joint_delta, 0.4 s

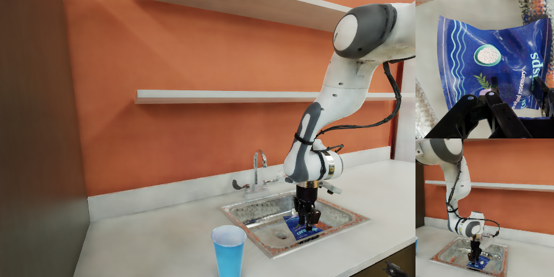R joints -17 33 0 -130 0 164 -95, 502 -155 -28, 2 0 -100, -96 26 -2, 44. Camera -40 473 425, 92 -38 -12, -39 -92 -4

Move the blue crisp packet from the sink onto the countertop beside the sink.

R501479502490501477502501
